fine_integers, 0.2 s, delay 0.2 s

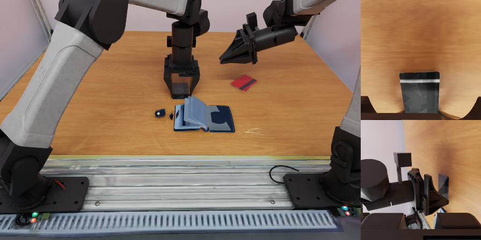R 340 -114 119, 3 94 -35, -4 -35 -93, 9. L 319 5 12, -2 0 -100, -2 -100 0, 52. Camera -196 31 425, 70 -3 -71, -3 -100 2
34043,-11371,11878,-19312,592,19,940,31905,536,1209,-31397,286,273,5190

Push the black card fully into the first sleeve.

34067,-11368,11903,-19311,590,16,962,32006,1003,3420,-31903,440,218,4757
